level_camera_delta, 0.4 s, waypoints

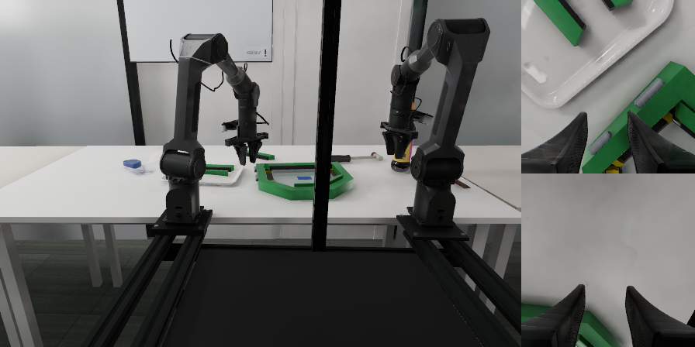R 403 270 981, 0 100 -1, 18 -1 -98, 37. L -45 314 1064, -1 100 1, 75 0 66, 36. Camera 386, 0 32 95, 100 1 0

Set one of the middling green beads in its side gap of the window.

R500500500500500500501 L382500540505428507503
